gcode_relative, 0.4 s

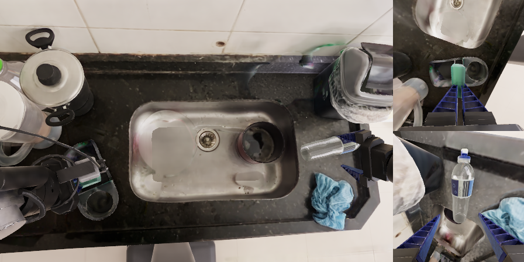R 377 -525 258, 37 16 -91, -88 -26 -40, 95. L 313 217 289, 9 -25 -97, -94 -35 1, 11. Camera 306 2 1004, 18 -11 -98, -4 -99 11

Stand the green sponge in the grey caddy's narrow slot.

T1 G91 G1 X1.8 Y-17.0 Z0.7 A0.2 B1.9 C-2.7 S95.2
T2 G91 G1 X-0.1 Y0.0 Z0.0 A0.0 B0.0 C0.0 S0.0
